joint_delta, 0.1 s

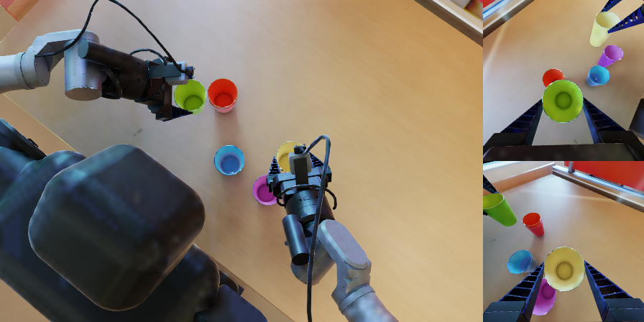R joints -42 -78 73 -128 -8 23 -32, 357 -120 169, 54 58 -61, 73 -68 0, 76. L joints -3 63 -16 -134 59 53 97, 324 153 185, 41 -53 -74, -79 -61 0, 75. Camera 143 -139 1253, 12 10 -99, 61 -80 0

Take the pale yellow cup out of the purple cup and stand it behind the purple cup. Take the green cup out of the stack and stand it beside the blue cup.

R542572472553545545530489 L542474470501445474512489
